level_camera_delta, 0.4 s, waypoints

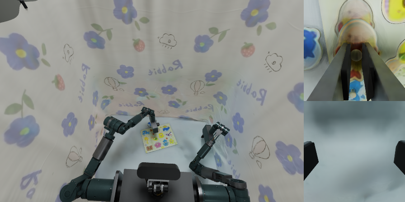R 448 1174 474, -6 100 -4, -4 -4 -100, 80. L 21 1203 607, 6 100 1, 25 -1 -97, 11. Camera 1251, 0 79 62, 100 0 0

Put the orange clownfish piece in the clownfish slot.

R499498501500500500499 L509505504500500499489
